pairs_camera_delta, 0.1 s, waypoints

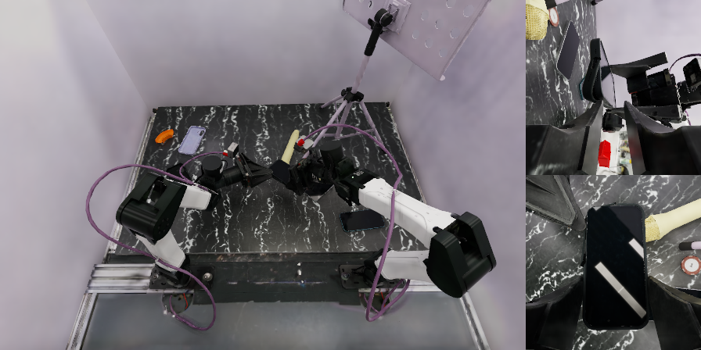R 108 9 821, -65 -12 75, 67 -56 48, 75. L 16 -8 828, 91 -32 27, 6 -53 -84, 25. Camera 851, -2 -51 -86

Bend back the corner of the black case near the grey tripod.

R: position x=-4 y=-3 z=-4 rotation rx=+0.3 ry=-0.7 rz=+0.3 grip=-41 | L: position x=+0 y=+0 z=+0 rotation rx=-0.2 ry=-0.1 rz=-0.1 grip=-1
